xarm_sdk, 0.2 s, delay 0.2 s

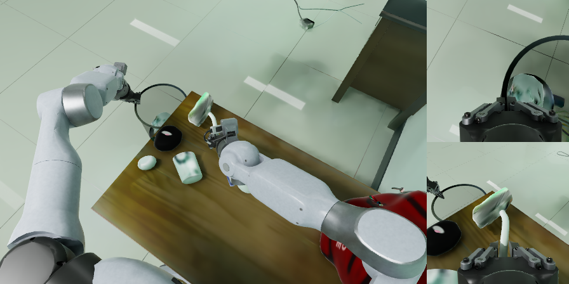R 544 224 113, 47 52 -71, 73 -68 -1, 19. L 567 643 -74, 33 8 -94, 41 -91 7, 5. Camera 132 -36 980, 38 25 -89, 55 -83 0
right.set_servo_cartesian([543.9, 224.1, 112.9, -178.9, -44.6, 46.4])
right.set_gripper_position(183)
left.set_servo_cartesian([566.8, 642.8, -73.5, 175.9, -19.4, 25.7])
left.set_gripper_position(43)

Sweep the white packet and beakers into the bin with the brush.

right.set_servo_cartesian([517.5, 155.6, 186.8, -188.3, -37.5, 50.8])
right.set_gripper_position(0)
left.set_servo_cartesian([567.1, 642.7, -73.2, 176.0, -19.4, 25.7])
left.set_gripper_position(0)
